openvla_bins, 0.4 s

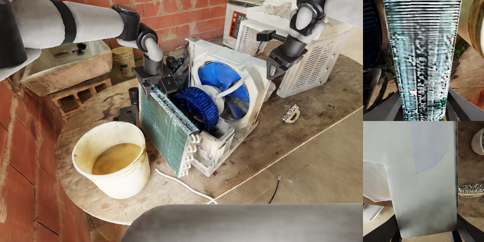R 311 -158 600, -7 53 85, 77 -51 38, 49. L -97 -92 606, -13 70 70, -82 32 -48, 41. Base. Camera 612, -2 -70 -71

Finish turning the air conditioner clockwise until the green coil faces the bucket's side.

129 128 128 128 129 129 20 131 118 130 135 131 123 0 128 143 121
